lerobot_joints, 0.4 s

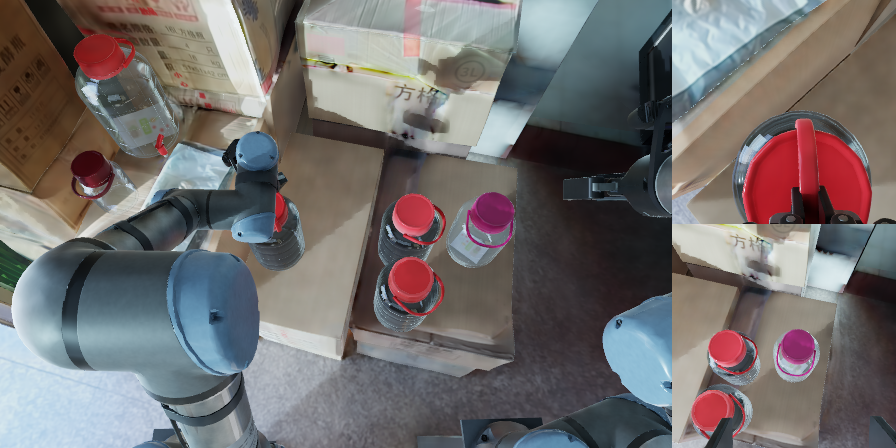R joints -72 -54 -112 -78 81 16, 372 -375 1273, 47 -1 -88, -1 -100 1, 87. L joints -92 -115 -113 -30 99 -36, 590 191 883, 21 14 -97, 56 -83 0, 13. Camera 60 6 1832, 43 0 -90, -3 -100 -2
{"right_j1.pos": -72.5, "right_j2.pos": -53.6, "right_j3.pos": -112.4, "right_j4.pos": -77.6, "right_j5.pos": 81.3, "right_j6.pos": 15.9, "right_grip.pos": 100, "left_j1.pos": -92.5, "left_j2.pos": -115.3, "left_j3.pos": -112.8, "left_j4.pos": -30.2, "left_j5.pos": 98.9, "left_j6.pos": -36.0, "left_grip.pos": 15}

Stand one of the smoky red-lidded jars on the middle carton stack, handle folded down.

{"right_j1.pos": -72.5, "right_j2.pos": -53.6, "right_j3.pos": -112.4, "right_j4.pos": -77.6, "right_j5.pos": 81.3, "right_j6.pos": 15.9, "right_grip.pos": 100, "left_j1.pos": -92.5, "left_j2.pos": -115.3, "left_j3.pos": -112.8, "left_j4.pos": -30.2, "left_j5.pos": 98.9, "left_j6.pos": -36.0, "left_grip.pos": 33}
